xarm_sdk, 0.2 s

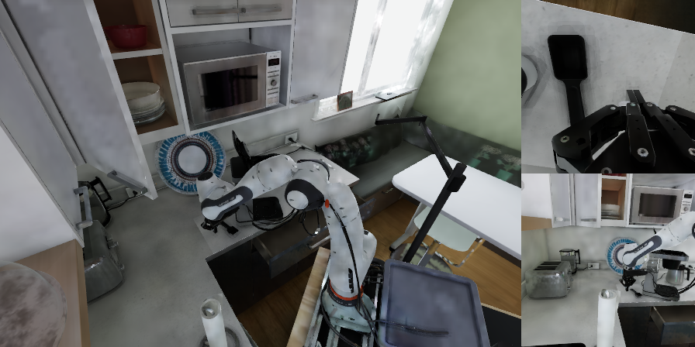R 637 -24 240, -1 0 -100, 35 94 0, 3. Camera 72 612 1208, 35 -72 -60, -90 -44 0
arm.set_servo_cartesian([637.1, -23.6, 239.6, -179.8, -0.6, 159.3])
arm.set_gripper_position(27)

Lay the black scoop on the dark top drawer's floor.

arm.set_servo_cartesian([633.5, -63.4, 240.5, -170.2, -3.2, 159.9])
arm.set_gripper_position(375)
